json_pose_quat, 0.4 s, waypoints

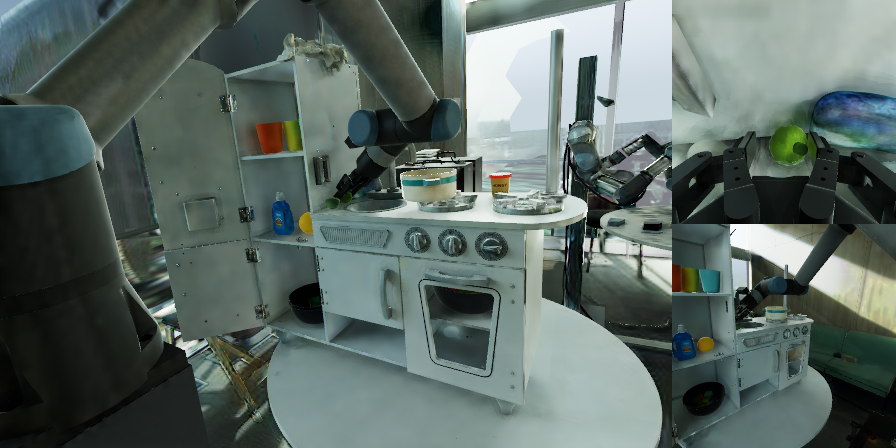R 750 209 477, 7 76 -64, 100 -9 1, 49. Camera -86 -367 639, 78 58 -23, 57 -81 -10
{"arm": {"position": [0.750, 0.209, 0.477], "rotation": [0.283, -0.668, -0.613, -0.313], "gripper": 0.049}}

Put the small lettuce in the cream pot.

{"arm": {"position": [0.746, 0.210, 0.479], "rotation": [0.292, -0.649, -0.633, -0.304], "gripper": 0.007}}
